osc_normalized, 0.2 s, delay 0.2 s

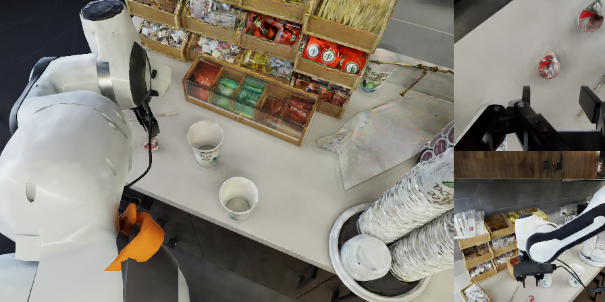R 508 305 118, -2 -2 -100, 50 86 -2, 58. Camera 196 -82 848, 41 22 -88, 46 -89 0

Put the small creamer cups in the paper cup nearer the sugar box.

[0.002, 0.006, -0.150, 0.002, -0.007, 0.022, -0.32]
